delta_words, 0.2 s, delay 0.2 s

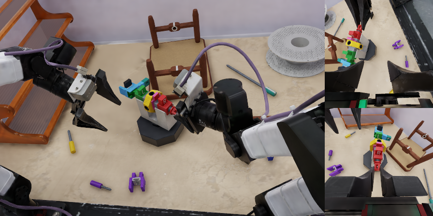R -48 577 515, -75 22 62, 60 -17 78, 17. L -223 549 510, 80 55 -24, -42 23 -88, 77. Camera 701, -12 73 68, 99 16 0

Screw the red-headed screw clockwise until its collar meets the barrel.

R up 1 away 2 tipnear 16 tipleft 13 close 17 L right 0 tipaway 0 open 1
